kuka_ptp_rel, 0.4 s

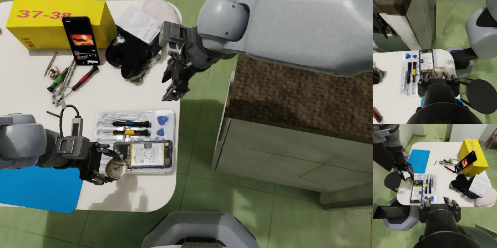R joints -126 -75 82 89 85 -26 -37, 465 98 156, -2 47 -88, 100 3 0, 52. L joints 95 51 -19 -126 -57 -6 19, 275 226 70, -2 -37 -93, -100 5 0, 56. Camera 149 3 850, 31 5 -95, 3 -100 -4

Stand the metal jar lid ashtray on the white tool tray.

R: PTP_REL {A1 -0.76, A2 -1.18, A3 -0.56, A4 -0.11, A5 0.66, A6 0.75, A7 1.64}
R: GRIP(48.7)
L: PTP_REL {A1 0.42, A2 -0.94, A3 0.81, A4 3.60, A5 -0.18, A6 -1.87, A7 1.77}
L: GRIP(15.0)
